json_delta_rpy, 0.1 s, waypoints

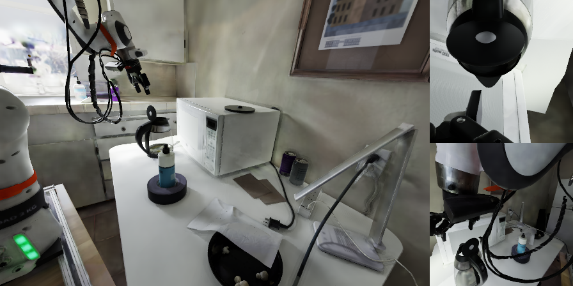R 514 385 348, 34 2 -94, -5 100 0, 88. Camera 72 -521 460, 70 61 -37, 67 -74 6

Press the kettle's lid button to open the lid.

{"done": true}
